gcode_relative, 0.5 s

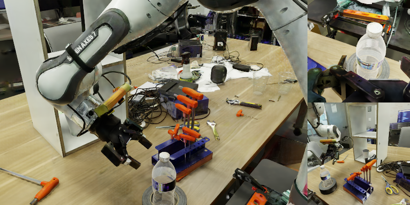R 383 155 181, -74 -37 -56, -44 90 -1, 83. Camera -33 558 634, 62 -65 -45, -72 -69 0

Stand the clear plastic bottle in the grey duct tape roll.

G91 G1 X0.3 Y-0.3 Z0.4 A0.1 B0.0 C0.1 S82.6
